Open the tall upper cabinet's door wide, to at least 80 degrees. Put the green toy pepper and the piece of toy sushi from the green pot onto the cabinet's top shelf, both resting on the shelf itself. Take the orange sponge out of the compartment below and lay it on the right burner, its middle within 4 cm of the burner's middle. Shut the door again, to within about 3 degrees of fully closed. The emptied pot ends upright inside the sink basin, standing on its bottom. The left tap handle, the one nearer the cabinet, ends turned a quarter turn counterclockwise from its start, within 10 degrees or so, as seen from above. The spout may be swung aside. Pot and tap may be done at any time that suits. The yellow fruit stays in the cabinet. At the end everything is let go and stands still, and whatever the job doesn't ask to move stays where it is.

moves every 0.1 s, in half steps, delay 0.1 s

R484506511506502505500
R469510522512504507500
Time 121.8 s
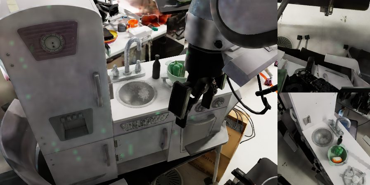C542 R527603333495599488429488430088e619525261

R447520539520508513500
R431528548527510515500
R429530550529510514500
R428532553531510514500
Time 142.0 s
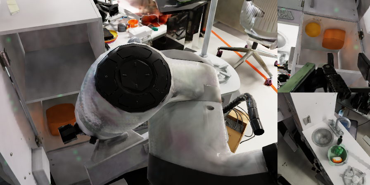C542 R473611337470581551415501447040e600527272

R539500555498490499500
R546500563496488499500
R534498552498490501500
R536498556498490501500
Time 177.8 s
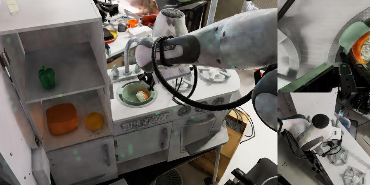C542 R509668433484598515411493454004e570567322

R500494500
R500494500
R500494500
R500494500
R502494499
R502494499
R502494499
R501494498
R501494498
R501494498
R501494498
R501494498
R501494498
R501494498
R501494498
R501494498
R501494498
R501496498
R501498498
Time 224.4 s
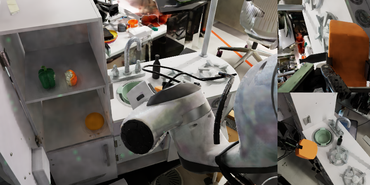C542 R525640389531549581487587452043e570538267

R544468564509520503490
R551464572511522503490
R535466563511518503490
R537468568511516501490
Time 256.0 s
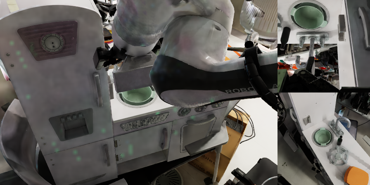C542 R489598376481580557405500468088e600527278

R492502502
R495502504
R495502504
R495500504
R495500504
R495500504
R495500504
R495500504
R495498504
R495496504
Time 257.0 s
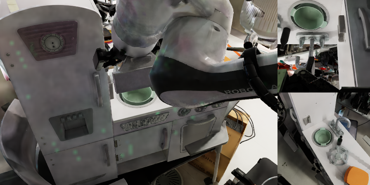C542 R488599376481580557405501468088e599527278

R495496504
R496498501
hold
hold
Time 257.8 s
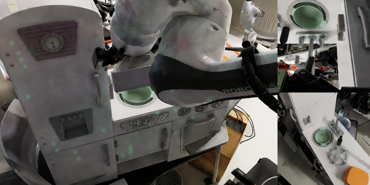C542 R488599377481580557405500468088e599527278

hold
hold
hold
hold
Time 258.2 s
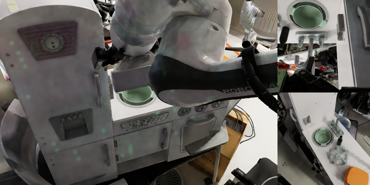C542 R488598377481580557405500468088e599527278

hold
hold
hold
hold
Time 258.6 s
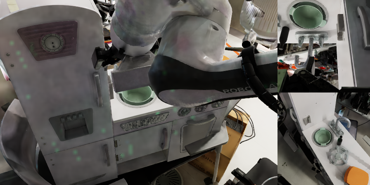C542 R488598377481580557405500468088e599527278

done
